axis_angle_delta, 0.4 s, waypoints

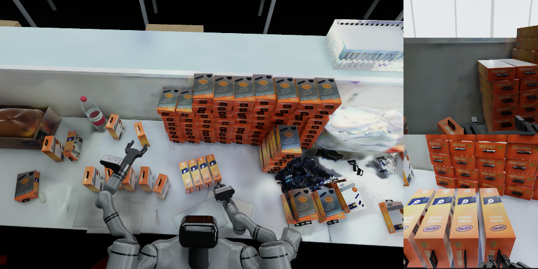R 381 -95 63, 74 23 -63, 30 -95 0, 15. L 518 324 289, 93 -25 -26, -26 -96 0, 66. Camera -21 -10 1352, 49 1 -87, 2 -100 0

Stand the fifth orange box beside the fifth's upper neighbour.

right position: -7.3 -10.1 1.8; rotation: 0.86 0.11 -0.50 22.4; gripper: 1.6
